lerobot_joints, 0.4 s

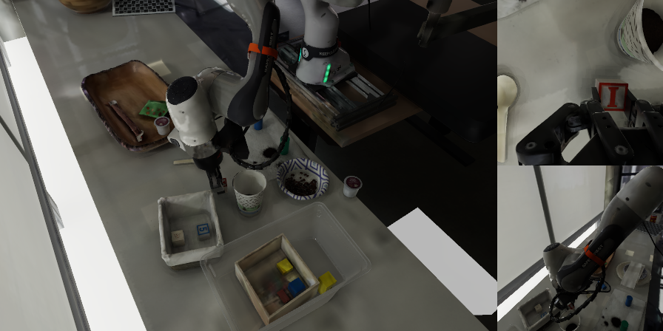R joints 22 37 4 -102 4 133 41, 553 295 59, -15 6 -99, 34 94 0, 30. Camera 805 874 871, -33 -56 -76, -86 51 0
{"j1.pos": 22.0, "j2.pos": 37.3, "j3.pos": 4.2, "j4.pos": -101.9, "j5.pos": 4.4, "j6.pos": 133.0, "j7.pos": 41.3, "grip.pos": 34}

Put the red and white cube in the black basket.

{"j1.pos": 26.9, "j2.pos": 32.6, "j3.pos": 1.3, "j4.pos": -93.1, "j5.pos": -0.9, "j6.pos": 125.3, "j7.pos": 46.5, "grip.pos": 0}
